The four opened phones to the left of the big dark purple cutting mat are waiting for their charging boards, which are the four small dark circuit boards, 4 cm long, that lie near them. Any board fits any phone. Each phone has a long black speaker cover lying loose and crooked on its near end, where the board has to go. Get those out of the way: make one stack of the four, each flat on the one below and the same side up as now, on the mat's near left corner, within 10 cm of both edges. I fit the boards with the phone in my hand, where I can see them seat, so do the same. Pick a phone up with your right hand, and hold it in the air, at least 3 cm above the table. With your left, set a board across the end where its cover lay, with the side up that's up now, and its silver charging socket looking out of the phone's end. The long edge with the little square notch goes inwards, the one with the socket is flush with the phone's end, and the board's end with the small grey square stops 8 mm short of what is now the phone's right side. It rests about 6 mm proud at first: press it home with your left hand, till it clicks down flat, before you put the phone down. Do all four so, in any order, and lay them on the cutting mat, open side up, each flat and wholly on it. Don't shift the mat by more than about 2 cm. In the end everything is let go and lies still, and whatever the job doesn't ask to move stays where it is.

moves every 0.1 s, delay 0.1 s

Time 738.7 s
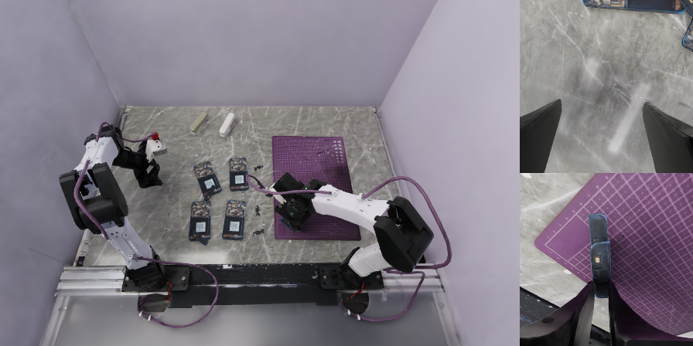C559 R535728338485598516566498575016 L418716382563573528542499409086

R488498509504498508490
R489498508504498508490
R490496507504499506490
R492496506503499505490
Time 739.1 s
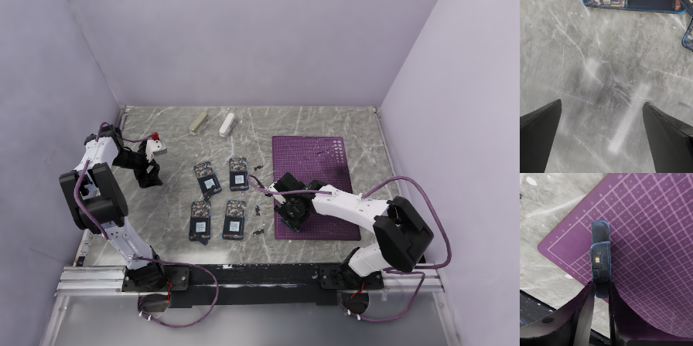C559 R534728339481597516565500576016 L418716382563573528542499409086

R494495505503500504490
R497496503502500502490
R499497501
hold
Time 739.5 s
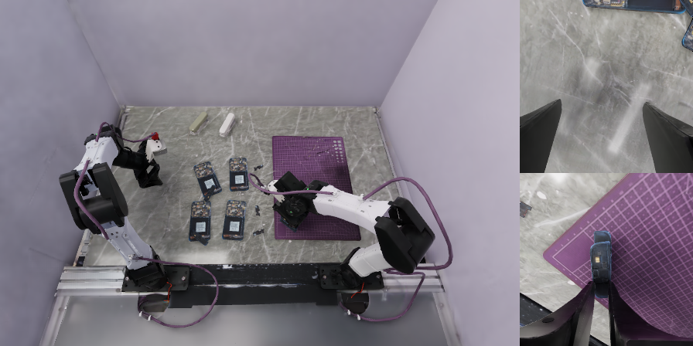C559 R532728340477596519564500577016 L418716382563573528542499409086

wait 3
R501503499
R502506499
R502510499
R502513499499500498490
R501514500
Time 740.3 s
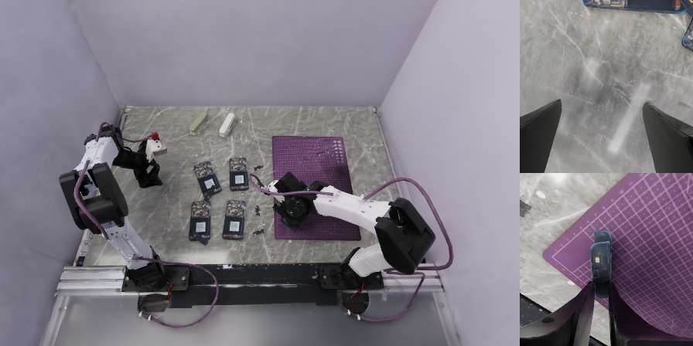C559 R532728340477596519564500577016 L418716382563573528542499409086

R500513501
R500513500
R500512500
R500509500
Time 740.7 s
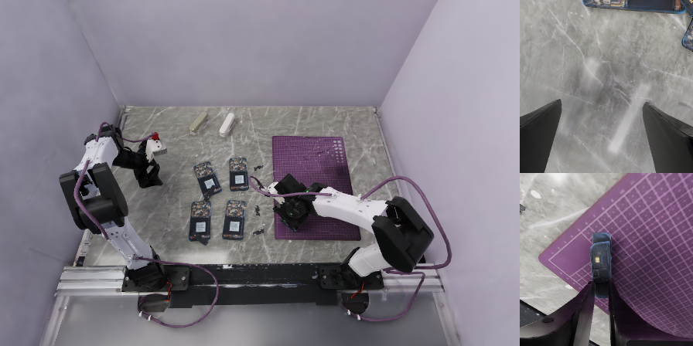C559 R532730340477596518564500577016 L418716382563573528542499409086

R500508500
R500507500
R500506500
R501506500
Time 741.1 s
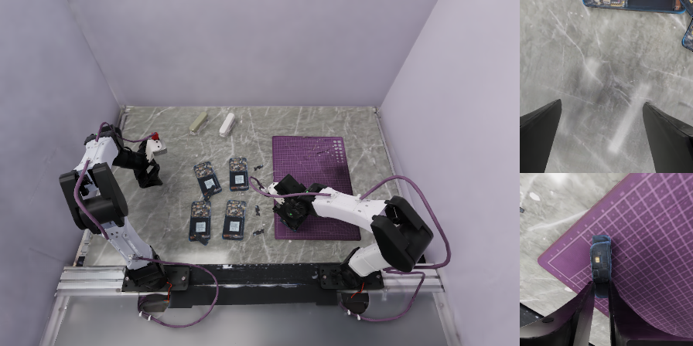C559 R532731340477595519564500577016 L418716382563573528542499409086

R501506499
R501505499
R500503499
hold
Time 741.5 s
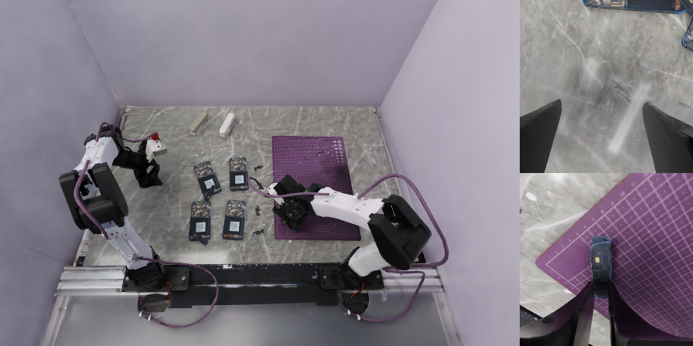C559 R532732340478596518564500577016 L418716382563573528542499409086

hold
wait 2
R501500500500500500514
R501501500500500500514
R500500500500500500513
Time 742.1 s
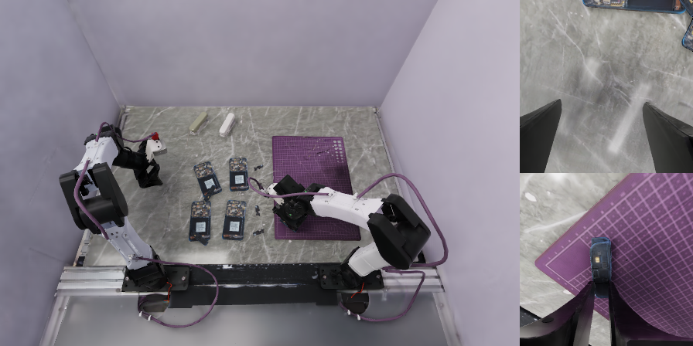C559 R532732340478596518564500577021 L418716382563573528542499409086

hold
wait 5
R500490501
R500481501
R500471501
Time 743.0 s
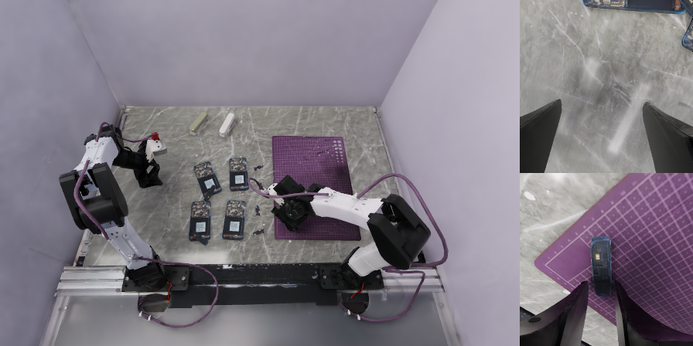C559 R533733339479596517564501577028 L418716382563573528542499409086

R498461502
R493464502502499502508
R491473499501499501508
R475484493500499500506
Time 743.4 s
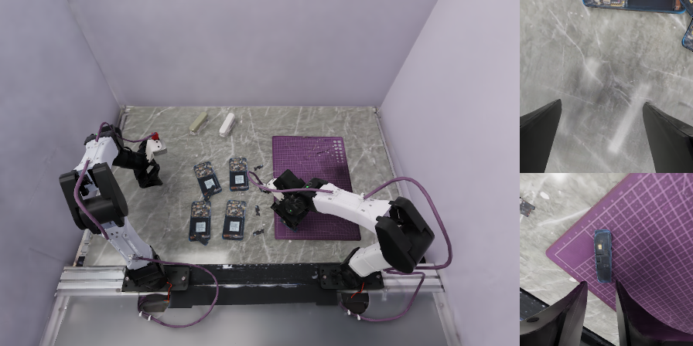C559 R531725340478596518564501577033 L418716382563573528542499409086

R458489490
R435491488
R423493488
R419493489501504501500
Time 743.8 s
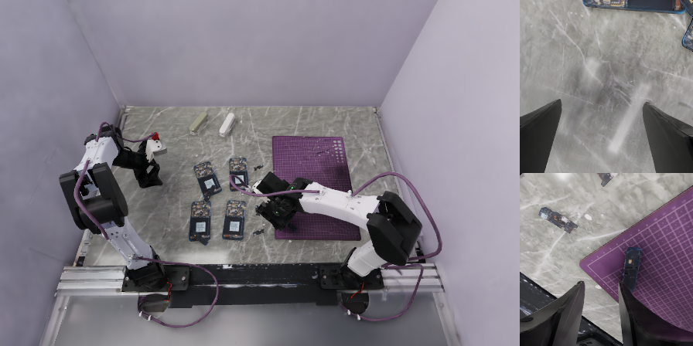C559 R518723337477596516560501580036 L418716382563573528542499409086

R418492489501505501500
R420491489501506501500
R420491489502506500500
R422492488501505499500
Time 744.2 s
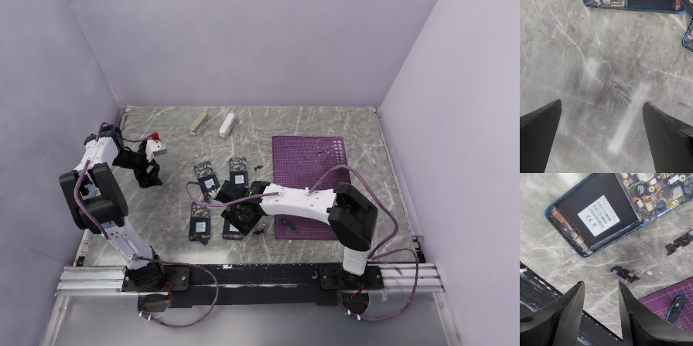C559 R490723333476596516559502580036 L418716382563573528542499409086

R424493487501504498500
R432496488501504497500
R442499489501504497500
R465507492501504496500
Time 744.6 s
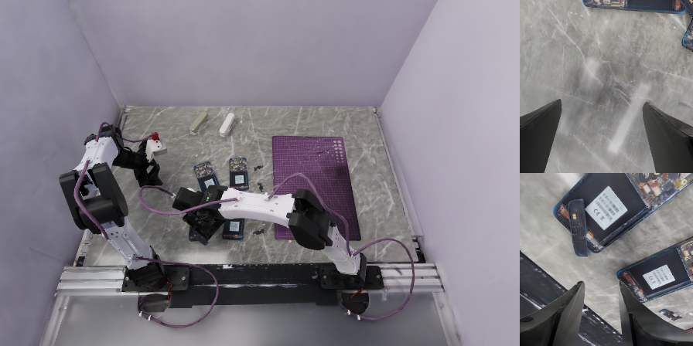C559 R462723329473595517560503580036 L418716382563573528542499409086

R484513495501504495500
R501516498501503495500
R504514500501503496500
R502508502502502499500
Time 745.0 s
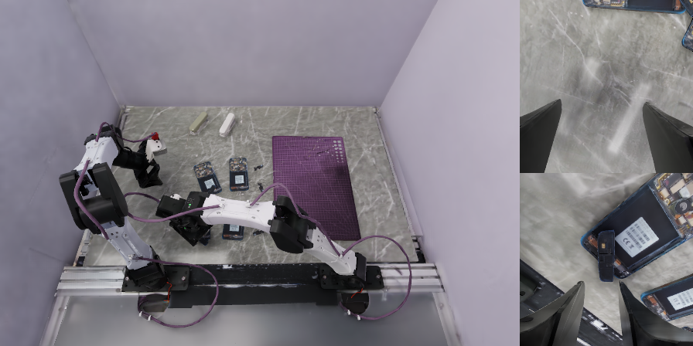C559 R455728327476596516561501579036 L418716382563573528542499409086

R502507502
R502507502
R501503502
R499500502
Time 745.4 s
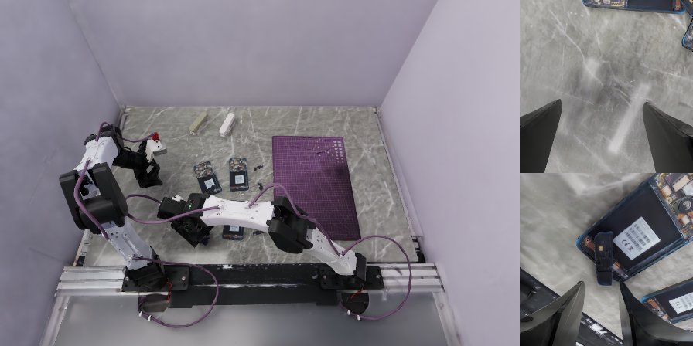C559 R456730327477596516561501579036 L418716382563573528542499409086

R500499502
R501499502
R501500502
hold
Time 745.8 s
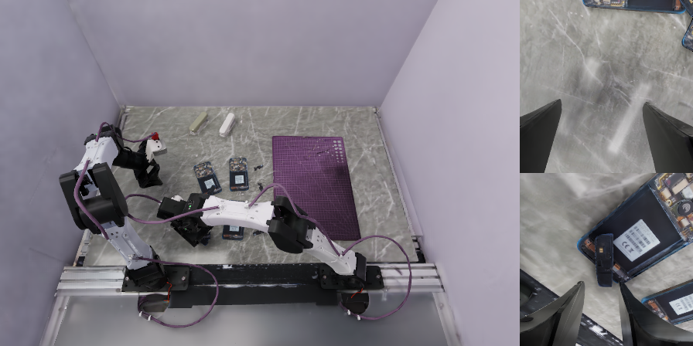C559 R455730327477596517561501579036 L418716382563573528542499409086

hold
hold
hold
hold
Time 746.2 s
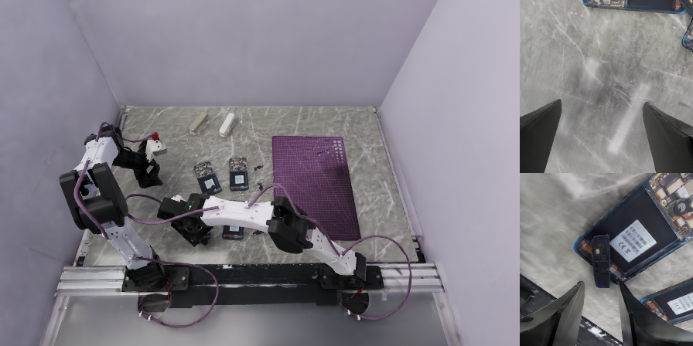C559 R456730328478596518562499578036 L418716382563573528542499409086

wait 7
R500501500
R500503499
R500506499
R499507498
R498506499
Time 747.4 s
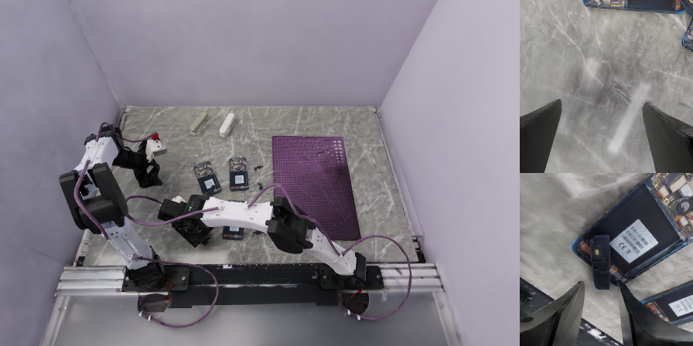C559 R456732327478596518562499578036 L418716382563573528542499409086

R498505499
R498504499
R499505500
R498503500
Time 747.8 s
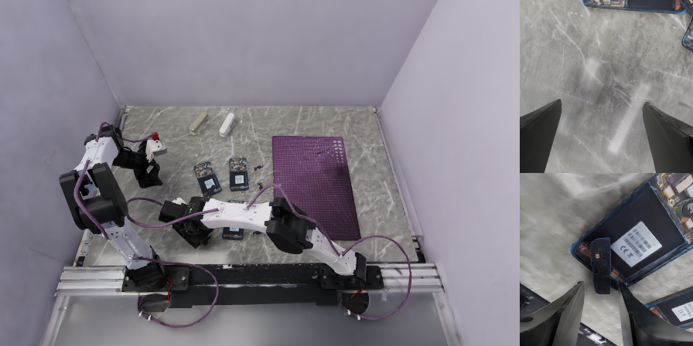C559 R456734327478596518562499578036 L418716382563573528542499409086

R498502500
R498501500
hold
hold
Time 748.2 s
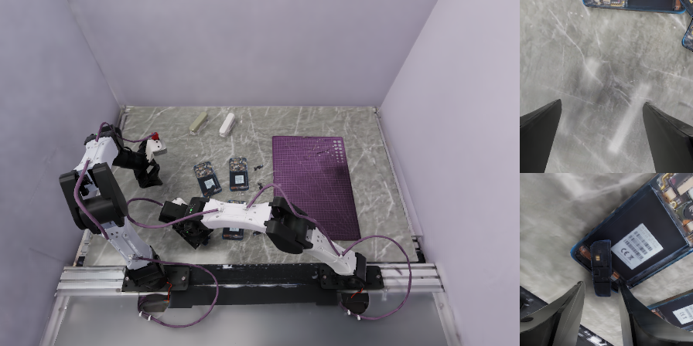C559 R456734327478596519562499578036 L418716382563573528542499409086

hold
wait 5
R500501499499500499480
R500501499499500499480
R500501499499500499485
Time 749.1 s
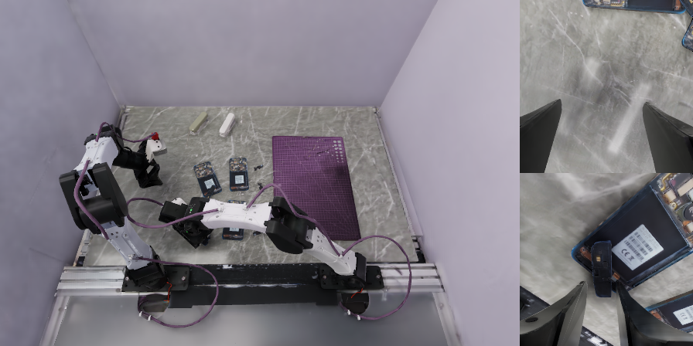C559 R455734327477596519562500578024 L418716382563573528542499409086

hold
hold
hold
R500501500499500500484
R500501500500500500484
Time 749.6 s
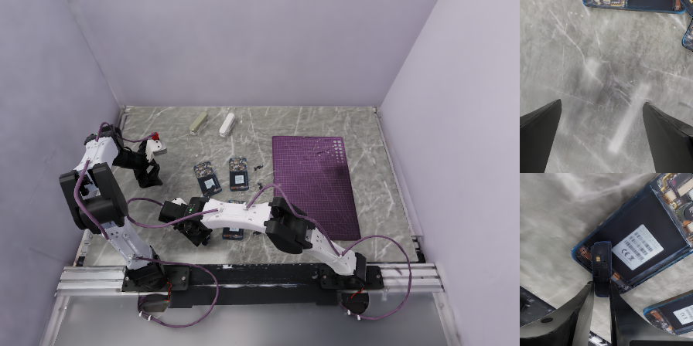C559 R455734327478596519562499578016 L418716382563573528542499409086

R500501499500500500485
R500501499500500500485
R500501500500500500485
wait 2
R500496500
R500492500
R500478500
R500464500
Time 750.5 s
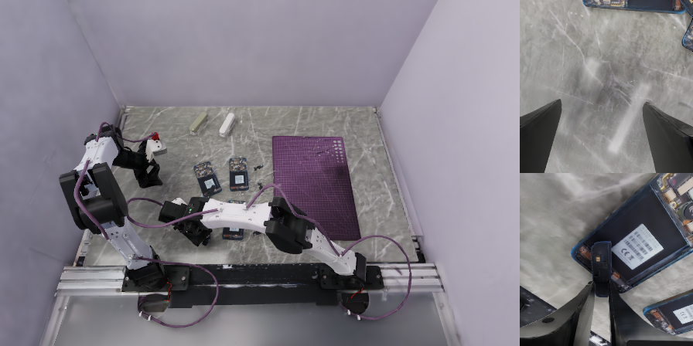C559 R456734327478596518562499578016 L418716382563573528542499409086

R499458500
R501460500
R512474500
R521486501
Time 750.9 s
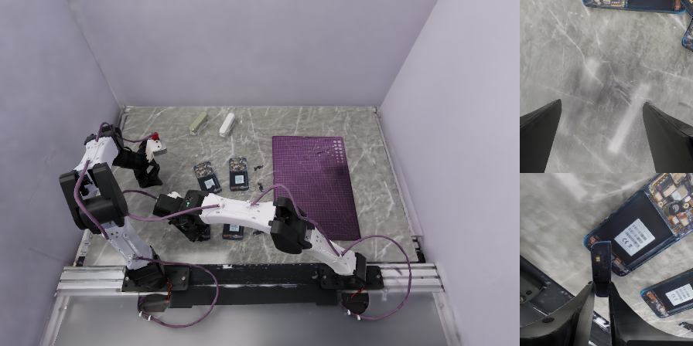C559 R454724327476595519562500578016 L418716382563573528542499409086

R543492505
R558485510
R567472515501500506490
R565462525503501512490
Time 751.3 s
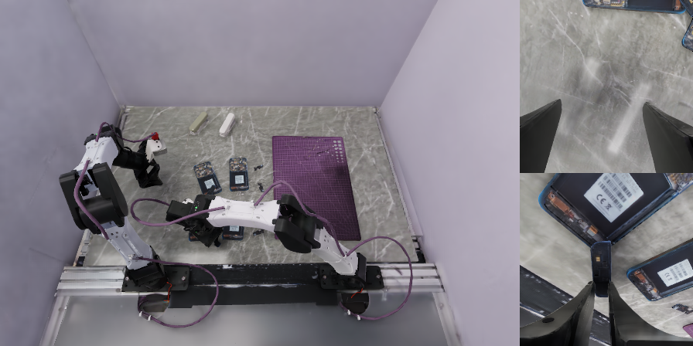C559 R470729325489598515562495578016 L418716382563573528542499409086

R565466528504500513490
R567475526504499511490
R569484523504498509490
R571488521503497507490
